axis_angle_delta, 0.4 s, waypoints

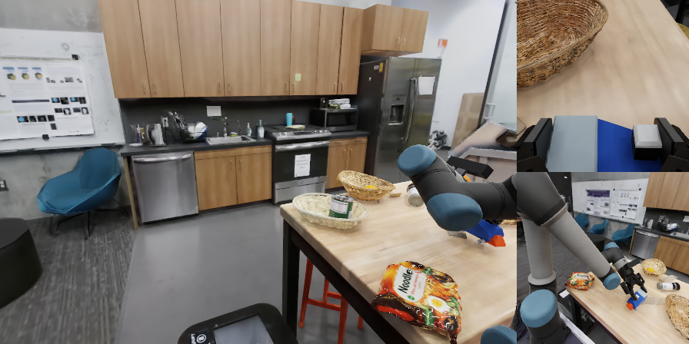R 324 -292 83, -24 -79 -57, -96 29 0, 69. Camera 76 510 399, 84 -45 -30, -48 -88 -2

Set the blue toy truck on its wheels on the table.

position: 0.1 0.3 -0.3; rotation: -0.93 0.30 -0.20 7.9; gripper: 2.9
